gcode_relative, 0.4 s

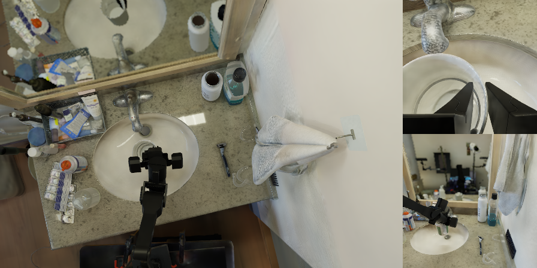R 430 -118 102, 71 -3 -70, -15 -98 -11, 8. Camera 358 -273 1400, 7 -2 -100, -24 -97 0

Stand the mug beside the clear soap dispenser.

G91 G1 X-54.2 Y50.1 Z24.9 A1.3 B-0.8 C6.7 S0.0
